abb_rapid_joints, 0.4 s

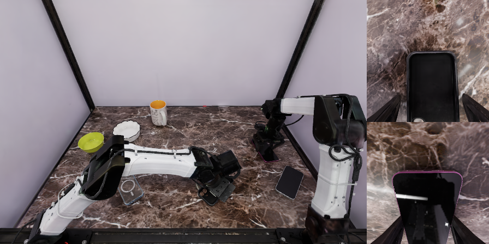R joints 5 119 86 -57 0 -7, 384 -385 15, -2 0 -100, 16 -99 -1, 72. L joints -75 139 114 -43 -14 -26, 191 -126 23, 32 -30 -90, -71 -70 -2, 94. Camera -175 -1 654, 76 0 -65, 0 -100 0
T_ROB_R: MoveAbsJ [5.5,119.2,86.1,-57.5,0.3,-7.1], vmax, fine, tool0;
T_ROB_R: g_MoveTo 71.6;
T_ROB_L: MoveAbsJ [-74.6,138.6,114.4,-43.0,-13.7,-26.0], vmax, fine, tool0;
T_ROB_L: g_MoveTo 93.6;

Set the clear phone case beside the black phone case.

T_ROB_R: MoveAbsJ [8.2,114.9,88.1,-64.2,0.1,-0.3], vmax, fine, tool0;
T_ROB_R: g_MoveTo 56.6;
T_ROB_L: MoveAbsJ [-74.6,131.6,113.9,-50.2,-16.2,-31.6], vmax, fine, tool0;
T_ROB_L: g_MoveTo 93.8;
